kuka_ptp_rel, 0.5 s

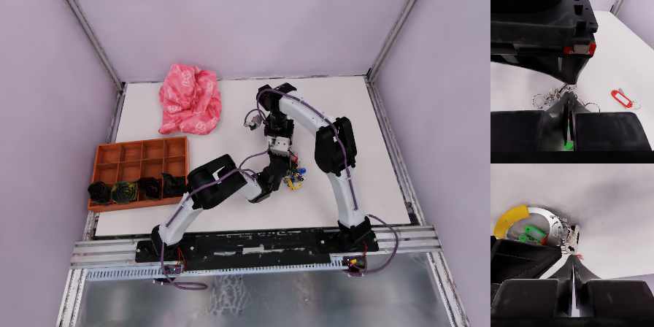R joints 29 132 117 -79 6 -41, 372 -140 67, -2 -12 -99, 94 -33 2, 3. L joints -62 131 63 62 -38 -17, 344 -135 58, 91 -40 -8, -38 -90 23, 2. Camera -177 47 947, 47 -2 -89, -5 -100 0

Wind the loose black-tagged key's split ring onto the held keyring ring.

R: PTP_REL {A1 0.02, A2 -0.46, A3 -0.19, A4 0.14, A5 0.28, A6 0.16}
R: GRIP(0.0)
L: PTP_REL {A1 -0.11, A2 -0.12, A3 0.39, A4 0.27, A5 0.42, A6 0.14}
L: GRIP(0.0)
